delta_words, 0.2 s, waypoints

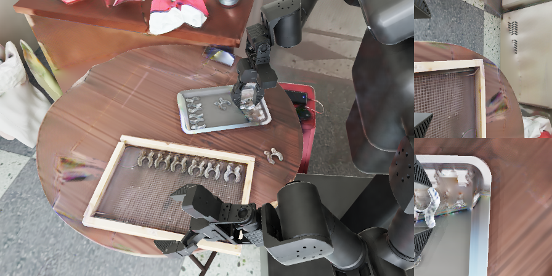R 136 809 776, -1 100 0, -98 -1 -22, 51. L -107 713 308, -78 59 21, 25 -2 97, 108. Camera 846, 0 79 61, 100 0 0

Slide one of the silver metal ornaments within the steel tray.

R right 6 away 7 cw 1 close 11
